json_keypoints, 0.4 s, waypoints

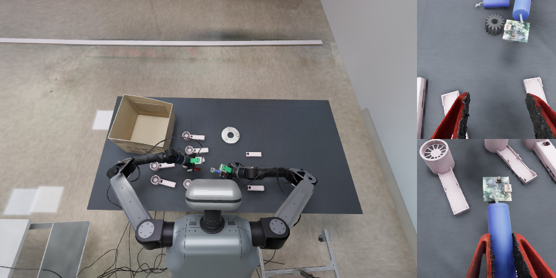R 316 -75 126, 20 68 -71, 96 -29 -1, 19. L 359 66 134, -4 -68 -73, -100 4 1, 46. Camera 73 28 1246, 39 -2 -92, -1 -100 2
{"right": {"points": [291.7, -156.3, 211.1, 297.4, -69.4, 126.3, 334.5, -80.8, 125.9]}, "left": {"points": [364.4, 147.9, 221.1, 326.3, 67.4, 134.0, 392.7, 64.5, 133.1]}}

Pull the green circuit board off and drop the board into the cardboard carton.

{"right": {"points": [291.7, -156.3, 211.2, 306.3, -72.2, 126.2, 325.5, -78.1, 126.1]}, "left": {"points": [367.5, 102.3, 228.8, 313.0, 29.5, 143.9, 376.4, 11.2, 144.5]}}
